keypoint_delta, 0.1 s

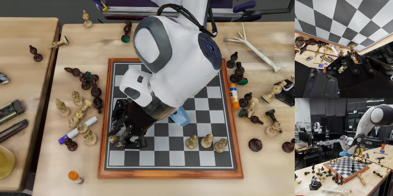R -86 630 203, -58 79 -22, 42 6 -91, 21. Camera 693, -1 89 45, 100 1 0

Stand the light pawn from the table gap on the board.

R500499499508501484493499516
